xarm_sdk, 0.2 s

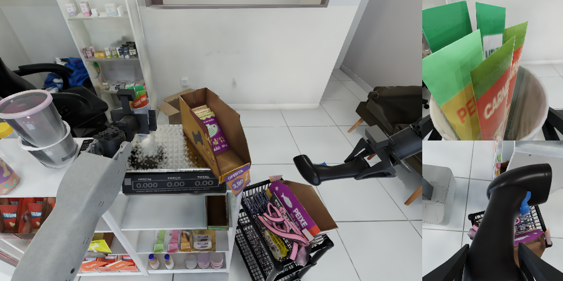R 511 -311 171, 3 61 -79, 99 8 10, 48. L 741 300 186, 98 -4 -20, -4 -100 -1, 88. Base. Camera 156 60 588, 74 0 -67, 1 -100 0
right.set_servo_cartesian([511.0, -311.1, 171.5, 172.5, -36.9, 99.4])
right.set_gripper_position(450)
left.set_servo_cartesian([741.2, 299.8, 185.6, -176.8, -78.2, -5.5])
left.set_gripper_position(834)
base.move(0.0, 0.0, 0.0)

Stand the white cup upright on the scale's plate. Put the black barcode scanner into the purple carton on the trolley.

right.set_servo_cartesian([522.9, -328.8, 151.8, 172.6, -33.9, 100.0])
right.set_gripper_position(47)
left.set_servo_cartesian([738.8, 298.0, 191.2, -176.8, -78.8, -5.6])
left.set_gripper_position(850)
